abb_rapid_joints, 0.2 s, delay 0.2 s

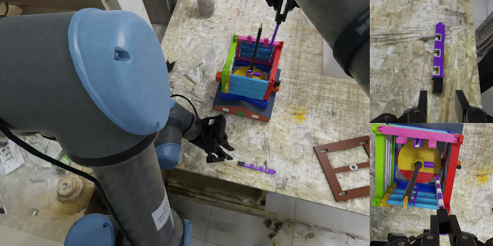R joints -62 -114 -69 -92 94 24, 616 -56 404, -11 1 -99, 6 -100 -1, 11. L joints -80 -115 -147 -22 51 100, 327 15 83, -7 -65 -75, -99 -3 12, 28. Camera 91 7 885, 36 21 -91, 23 -96 -13
T_ROB_R: MoveAbsJ [-61.7,-114.1,-69.3,-91.7,93.7,24.3], vmax, fine, tool0;
T_ROB_R: g_MoveTo 11.4;
T_ROB_L: MoveAbsJ [-79.9,-114.7,-147.3,-21.7,50.6,100.3], vmax, fine, tool0;
T_ROB_L: g_MoveTo 27.8;

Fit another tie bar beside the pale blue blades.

T_ROB_R: MoveAbsJ [-62.1,-116.8,-65.2,-93.8,94.0,27.1], vmax, fine, tool0;
T_ROB_R: g_MoveTo 0.1;
T_ROB_L: MoveAbsJ [-79.2,-117.8,-148.1,-18.2,49.2,104.3], vmax, fine, tool0;
T_ROB_L: g_MoveTo 28.2;
